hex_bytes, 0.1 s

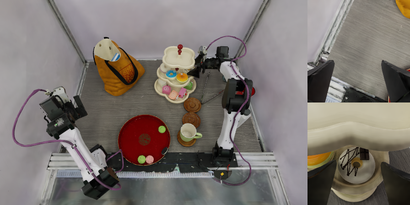R 193 794 699, -92 25 29, 30 -1 95, 78. L -422 716 366, -32 65 69, 91 1 42, 86. Camera 963, -4 86 50, 100 4 0

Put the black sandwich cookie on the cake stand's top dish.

8147E97C780C80980916A800800800800800800018
